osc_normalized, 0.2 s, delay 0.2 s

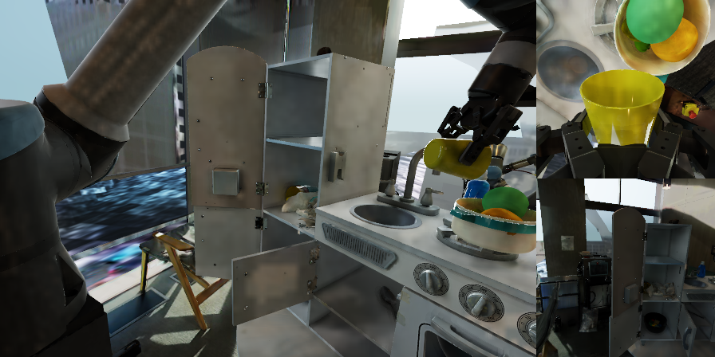R 534 -413 175, -19 34 -92, -86 -51 -2, 66. Camera -66 -362 235, 84 49 -24, 51 -86 4

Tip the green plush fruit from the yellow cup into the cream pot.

[0.012, 0.308, 0.191, -0.178, -0.172, 0.106, 0.38]
